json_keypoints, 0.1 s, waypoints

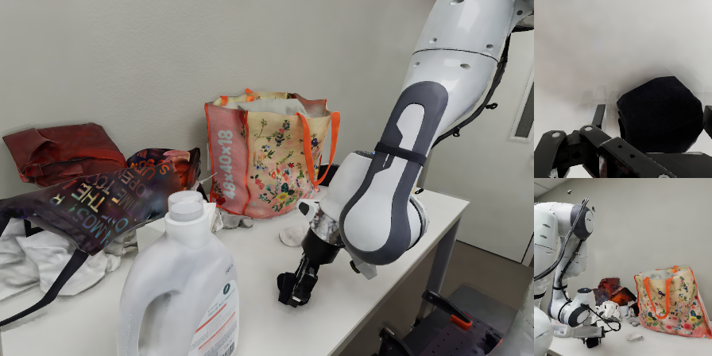R 382 196 13, 25 20 -95, -62 78 0, 88. Camera 31 576 450, 74 -59 -32, -61 -79 6
{"arm": {"points": [351.4, 171.8, 126.7, 415.3, 153.7, 13.1, 348.1, 238.2, 13.2]}}

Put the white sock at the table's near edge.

{"arm": {"points": [349.6, 172.4, 128.3, 414.4, 154.7, 15.1, 346.3, 239.1, 14.8]}}
